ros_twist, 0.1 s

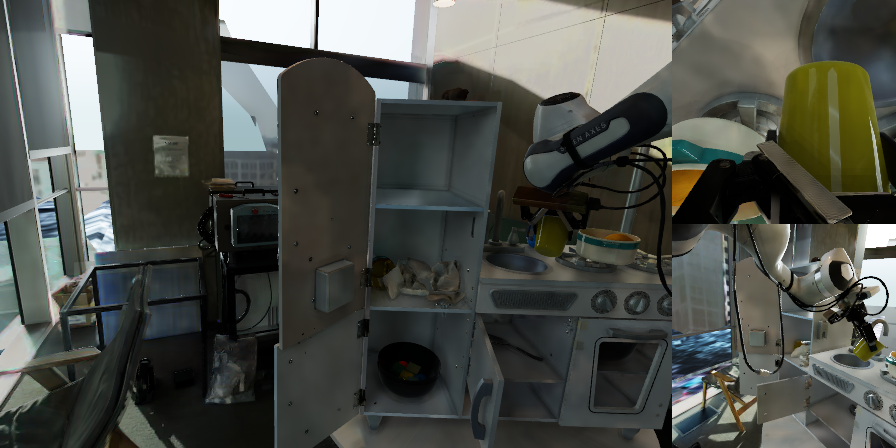R 588 -345 83, 19 -45 -87, 92 38 0, 72. Camera 37 502 293, 88 -41 -23, -42 -91 3

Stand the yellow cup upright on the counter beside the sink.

twist: {linear: {x: -0.056, y: -0.018, z: -0.011}, angular: {x: -0.67, y: -0.20, z: -0.16}}
gripper: {position: 0.032}
